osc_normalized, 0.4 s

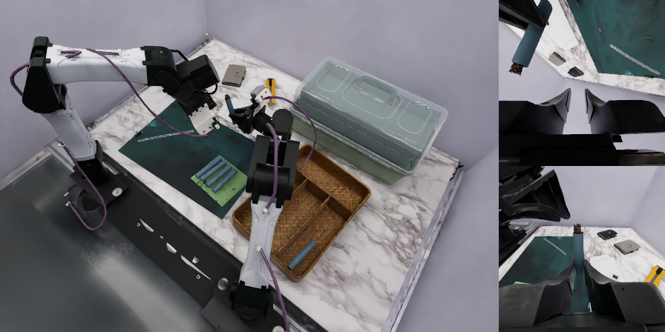R 400 70 140, -4 99 11, 100 4 2, 17. L 345 170 189, 46 13 -88, -84 38 -39, 28. Camera -58 -349 831, 41 32 -85, 62 -79 0

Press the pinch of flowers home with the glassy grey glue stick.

[0.000, 0.000, 0.000, 0.000, 0.000, 0.000, 0.76, -0.098, 0.156, -0.160, -0.340, 0.043, 0.287, 0.33]
